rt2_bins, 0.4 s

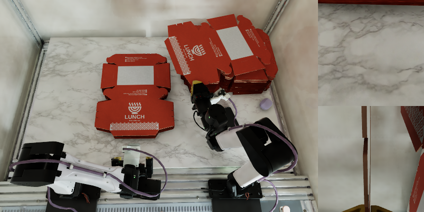R 370 -154 186, 96 26 4, 3 3 -100, 1. L 99 82 73, 69 0 -72, 0 -100 0, 93. Camera -136 0 967, 46 -1 -89, 0 -100 2

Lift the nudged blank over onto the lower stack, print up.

0 93 144 134 129 126 186 255 128 128 128 128 128 128 0
